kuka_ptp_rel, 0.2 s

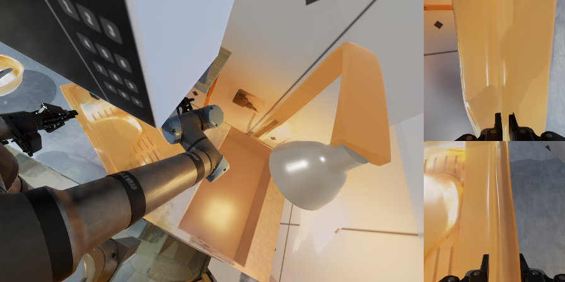R joints 64 -80 110 -111 -55 -91, 553 -254 154, 13 57 -81, 89 -43 -16, 33. L joints -109 -102 -159 60 95 96, 371 58 187, 90 -22 -38, -33 24 -91, 11. Camera 176 -459 772, 56 -1 -83, 39 -88 27

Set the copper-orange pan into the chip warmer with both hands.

R: PTP_REL {A1 -0.64, A2 -1.14, A3 1.04, A4 -0.77, A5 0.18, A6 1.92}
R: GRIP(0.2)
L: PTP_REL {A1 4.31, A2 2.24, A3 -0.02, A4 -2.57, A5 -5.96, A6 2.51}
L: GRIP(0.3)
